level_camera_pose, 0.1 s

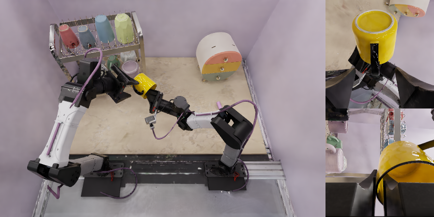R -80 708 486, -94 -12 33, 4 -98 -22, 8. L -127 612 436, 52 61 60, 53 -78 34, 68. Camera 954, 1 87 49, 100 -1 0
R480677372406488533504402478008 L468653359552561560553422534068

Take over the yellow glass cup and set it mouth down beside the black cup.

R480677372406488533504402478000 L472657365550561562552422534068
